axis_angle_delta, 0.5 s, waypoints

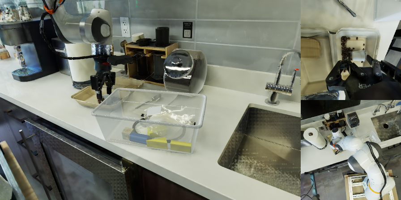R 488 284 41, -19 -8 -98, -91 -35 20, 66. Camera 78 -447 420, 61 65 -45, 71 -70 -6

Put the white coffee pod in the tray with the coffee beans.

position: -0.7 -0.1 8.7; rotation: -0.23 0.92 0.33 0.6; gripper: 8.8
